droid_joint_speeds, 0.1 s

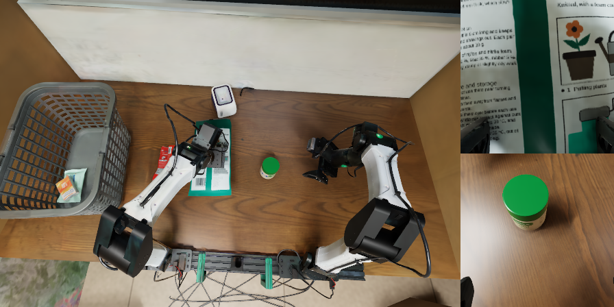R joints -16 102 81 -71 -41 -92, 335 -235 165, 16 62 -76, 97 -24 0, 97. L joints -24 91 67 -42 -3 -22, 344 107 139, 39 -11 -91, -4 -99 10, 69. Camera 26 36 908, 40 0 -92, 6 -100 2

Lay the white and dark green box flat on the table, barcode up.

[0.00, 0.00, 0.00, 0.00, 0.00, 0.00, 0.01, -0.06, 0.16, -0.11, 0.16, 0.01, -0.08, 0.34]
